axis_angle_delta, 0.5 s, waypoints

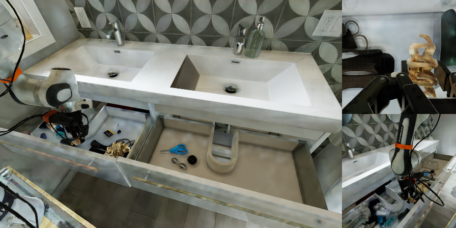R 320 166 -190, -33 -6 -94, -15 99 -1, 39. Camera 125 -499 450, 60 37 -71, 48 -88 -6

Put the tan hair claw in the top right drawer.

position: -1.3 -0.5 3.7; rotation: 0.25 0.84 -0.48 0.5; gripper: 0.0
